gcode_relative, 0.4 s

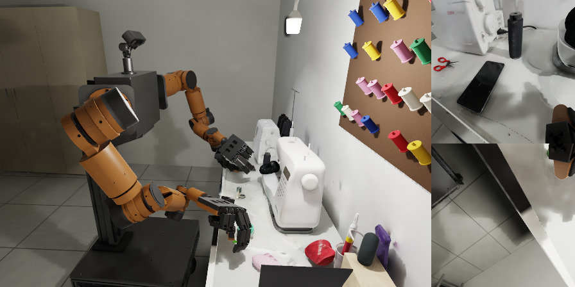R 439 -439 47, 7 -30 -95, -21 93 -31, 71, tips -96 -70 152, -117 -142 154, -94 -162 152, -38 -90 42, -19 -109 34. L 473 88 86, 41 28 -87, 86 -43 27, 53, tips -95 74 149, -105 127 153, -81 145 151, -37 91 43, -19 109 34. Camera 456 -1215 715, -10 93 -34, 99 10 0

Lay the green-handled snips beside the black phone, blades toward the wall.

T1 G91 G1 X0.0 Y0.0 Z0.0 A0.0 B0.0 C0.0 S70.1
T2 G91 G1 X-11.5 Y-60.8 Z-25.0 A-4.3 B10.2 C10.9 S51.9
T2 M100 (thumb) -2.0 0.8 -0.6
